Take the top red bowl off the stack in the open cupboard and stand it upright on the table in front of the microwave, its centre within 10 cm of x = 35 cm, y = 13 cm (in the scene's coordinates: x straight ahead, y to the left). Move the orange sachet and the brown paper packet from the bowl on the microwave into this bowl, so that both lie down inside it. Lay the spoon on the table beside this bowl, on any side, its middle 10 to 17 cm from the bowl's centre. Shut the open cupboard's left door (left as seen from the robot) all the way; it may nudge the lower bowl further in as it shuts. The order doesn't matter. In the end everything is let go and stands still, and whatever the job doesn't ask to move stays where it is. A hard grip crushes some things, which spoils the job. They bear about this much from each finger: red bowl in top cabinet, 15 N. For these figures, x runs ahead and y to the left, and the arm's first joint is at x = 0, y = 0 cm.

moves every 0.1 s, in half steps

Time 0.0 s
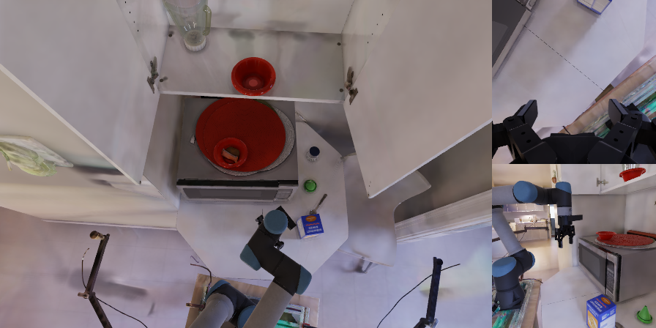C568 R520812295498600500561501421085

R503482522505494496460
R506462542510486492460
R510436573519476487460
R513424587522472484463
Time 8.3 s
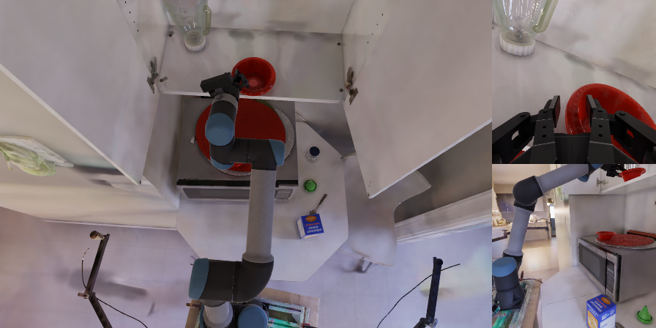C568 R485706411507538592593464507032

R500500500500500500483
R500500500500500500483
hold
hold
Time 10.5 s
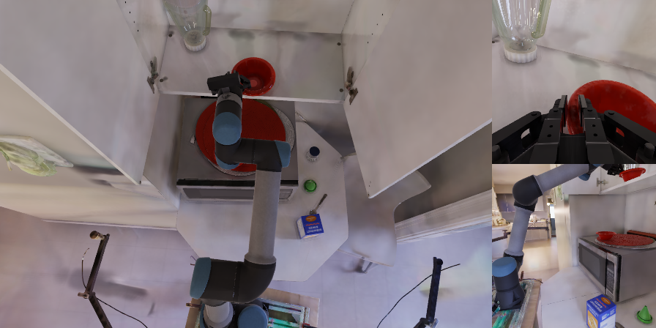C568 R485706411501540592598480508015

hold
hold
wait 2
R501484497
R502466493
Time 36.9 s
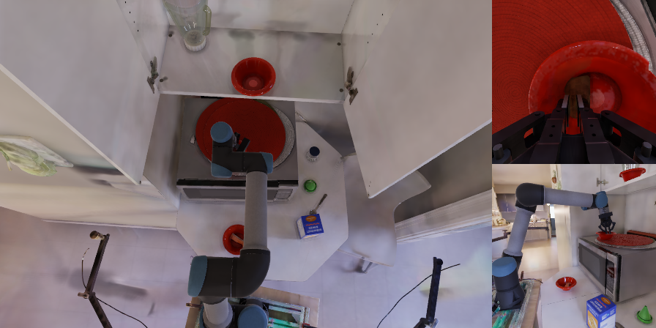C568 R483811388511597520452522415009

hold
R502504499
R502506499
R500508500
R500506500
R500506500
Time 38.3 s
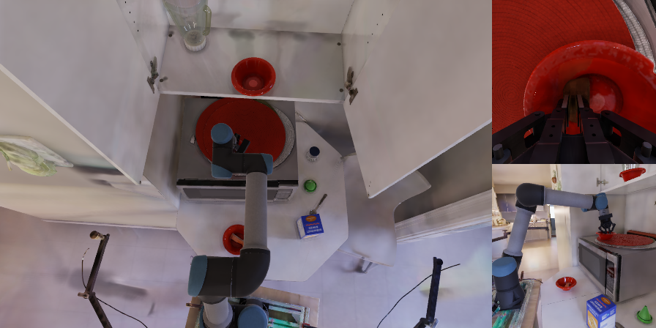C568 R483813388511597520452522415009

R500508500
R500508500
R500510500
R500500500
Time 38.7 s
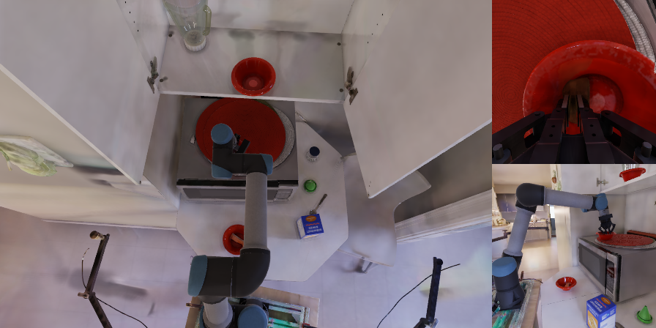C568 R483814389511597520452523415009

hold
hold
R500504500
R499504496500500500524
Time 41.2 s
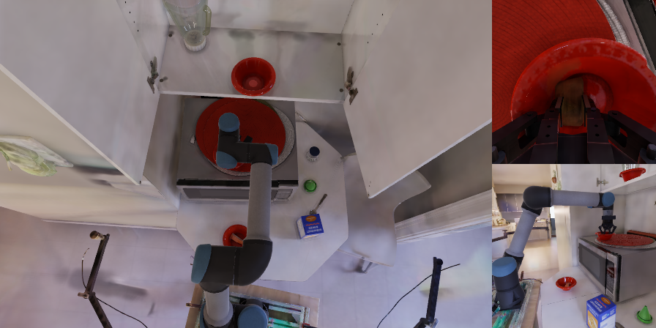C568 R481815385500600500451500413021

R500410500
R500420500
R500464500
hold
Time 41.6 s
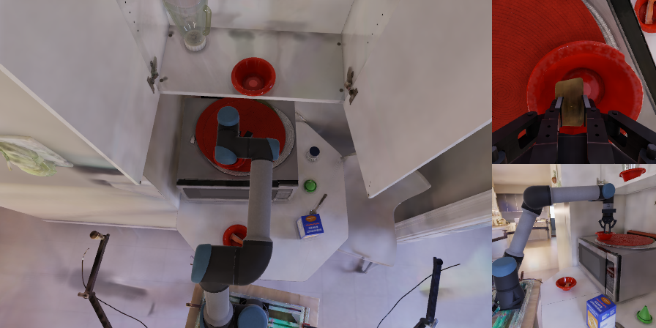C568 R481805385500600500451500413021

hold
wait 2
R500474500
R501450497
R502426463502488499490
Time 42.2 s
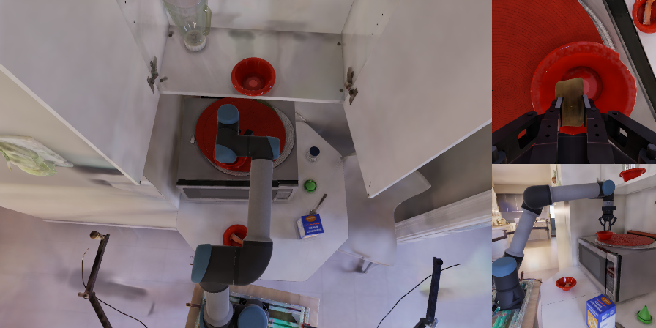C568 R482799385500600500451500413021

R505422428504478499490
R507422398506468498490
R509424391508468497490
R509428385506466498490
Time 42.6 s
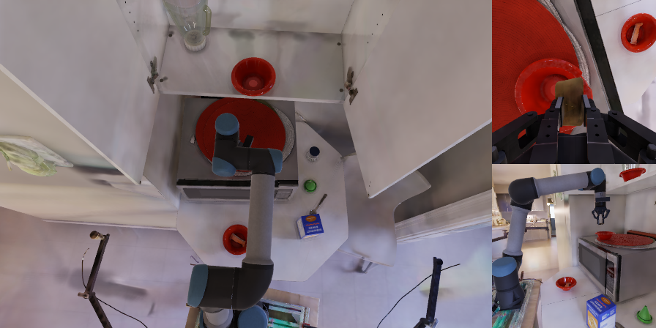C568 R482786368501600504468504405021

R509428385505466496490
R510428387505466496490
R510430387508466497490
R511430384506466498490
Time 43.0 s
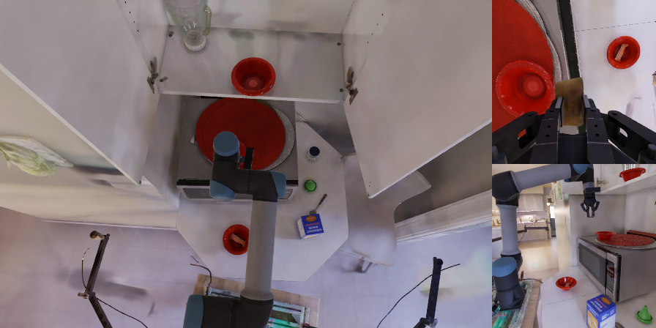C568 R484773348501600508489508401021

R509430385506466498490
R509430385505466496490
R509430385508466497490
R509430385506466498490
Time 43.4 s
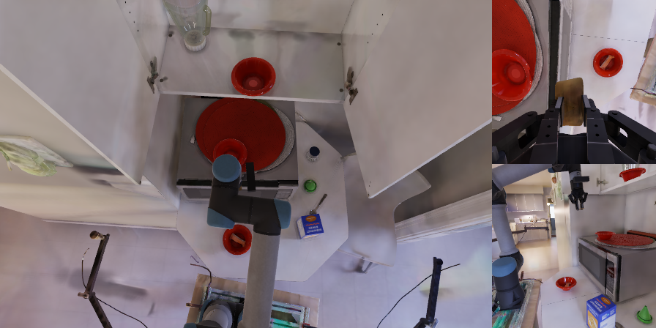C568 R486760327501599512510512401021

R507430385506466498490
R504456427504478499490
R501482466502490499490
hold
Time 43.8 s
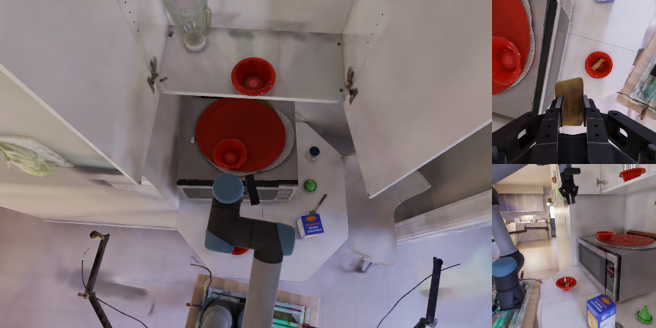C568 R486753315500599515523514404021

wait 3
R501508504
R504532518497496499490
R509566537497490499490
R513606555497482497490
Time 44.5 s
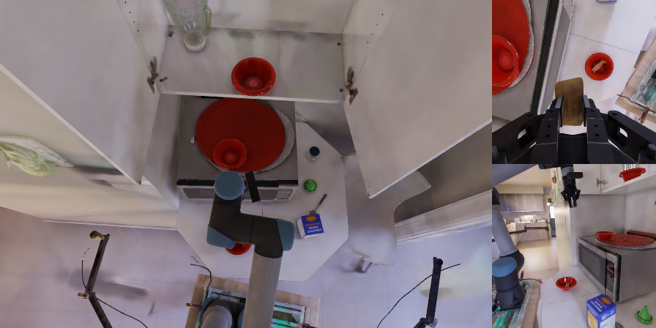C568 R487760319500599513526513404020

R516642564497478497490
R516674564494474496490
R514702554492470496490
R513722538492466496490
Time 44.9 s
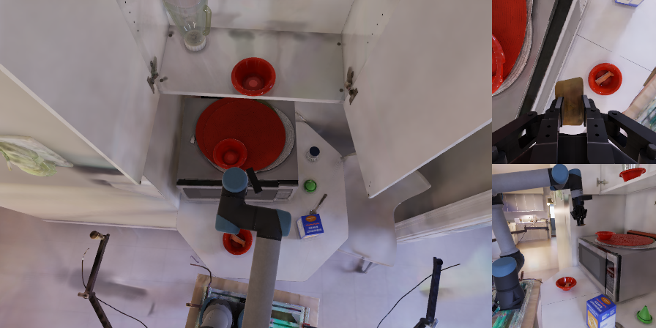C568 R490792330500599510542509410020

R510736518493464498490
R508740493493464498490
R503738465493464498490
R496730440492464496490
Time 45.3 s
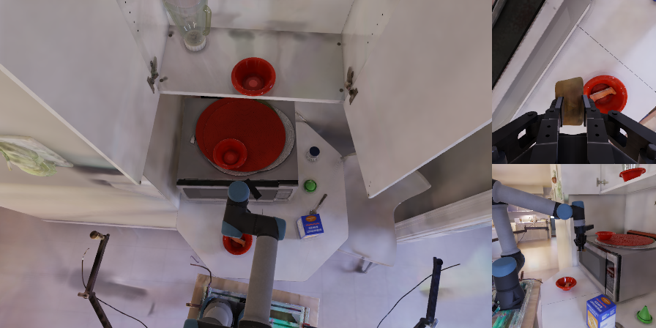C568 R491834328500600506562505421020

R493712420493464498490
R490688408493466498490
R489660400494470500490
R486632403496474499490
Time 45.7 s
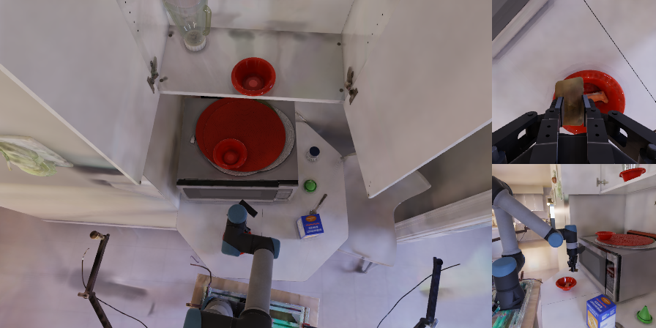C568 R489867311500600502576501435021

R488602411496478499490
R491572431497484499490
R495542455497490499490
R497518480
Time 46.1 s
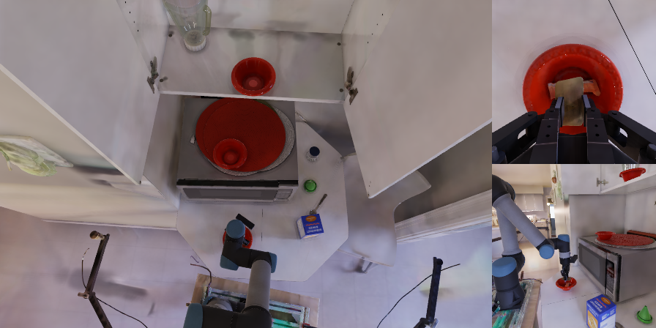C568 R487879300500600500582500443021

R499504496
hold
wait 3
R500512500
R500522500
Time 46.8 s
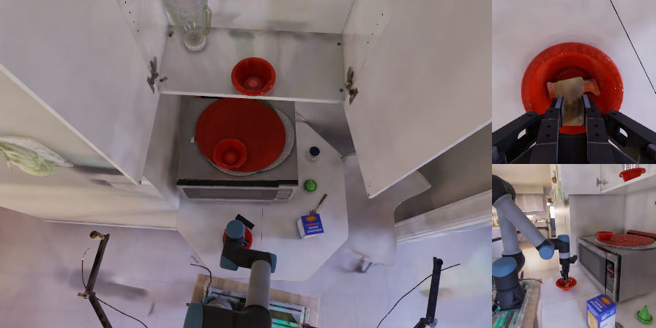C568 R487881300500600500582500443021

R500530500
R500530500
R500530500
R500532500
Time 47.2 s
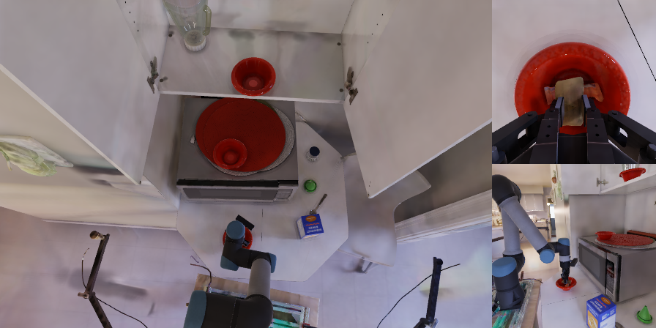C568 R487886300500600500582500443021

R498532501
R497532499
R499522498
R499514498
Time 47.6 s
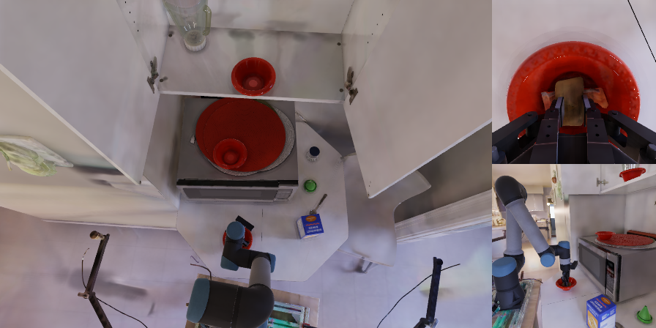C568 R487891300500600500582500443021

R499506498500500500514
R499504498500500500513
R501500497500500500513
R500500500500500500507
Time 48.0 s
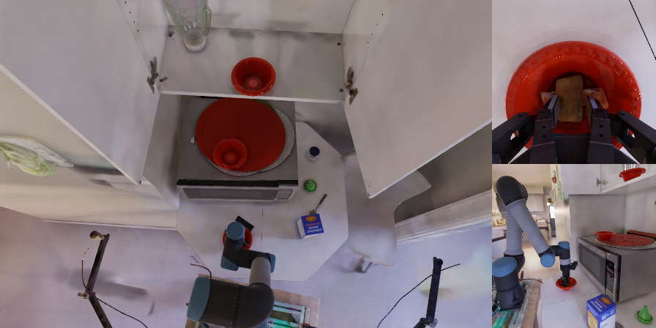C568 R487891300500600500582500443034

R500478500
R500456500
R513424502
R524410502500502500500
